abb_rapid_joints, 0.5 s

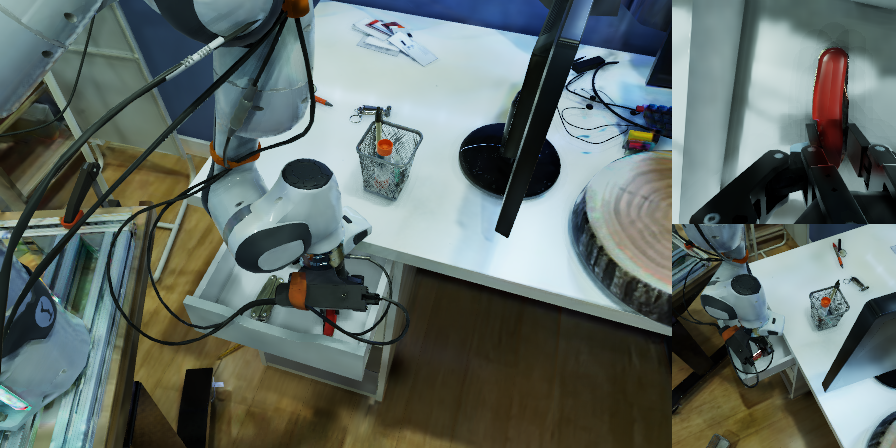R joints 31 57 -3 -133 5 193 -54, 394 170 -122, 9 -3 -100, -98 19 -9, 25. Camera 362 -338 748, 5 63 -78, 100 -9 0
MoveAbsJ [30.7,57.0,-3.4,-132.6,5.5,193.2,-54.2], vmax, fine, tool0;
g_MoveTo 24.8;

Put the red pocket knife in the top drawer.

MoveAbsJ [28.9,58.1,-2.1,-132.4,5.0,194.6,-54.2], vmax, fine, tool0;
g_MoveTo 39.9;
